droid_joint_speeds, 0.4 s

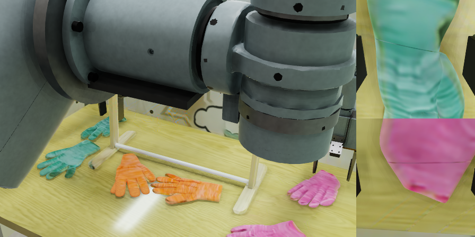R joints 45 98 65 45 -147 -47 -19, 624 -384 40, 3 -1 -100, -7 100 -1, 77. L joints -6 97 -73 -52 -9 102 -15, 608 318 37, 1 0 -100, -6 -100 0, 66. Camera -339 -455 671, 77 42 -48, 48 -88 0

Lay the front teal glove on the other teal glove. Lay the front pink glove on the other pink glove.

[0.12, 0.04, 0.02, 0.20, 0.01, 0.04, -0.06, 0.07, 0.07, -0.07, 0.10, -0.24, -0.07, 0.02, -0.07, 0.15]
